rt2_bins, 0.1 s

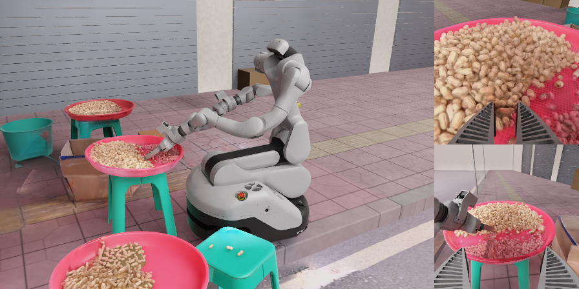R 359 -247 622, 93 3 -35, 4 -100 1, 119. L 669 -155 474, 68 -39 -62, -50 -87 1, 34. Camera 956 1752 1231, -32 -88 -34, -94 34 0

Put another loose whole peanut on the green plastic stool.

0 128 128 128 128 128 128 2 128 128 127 128 128 128 195
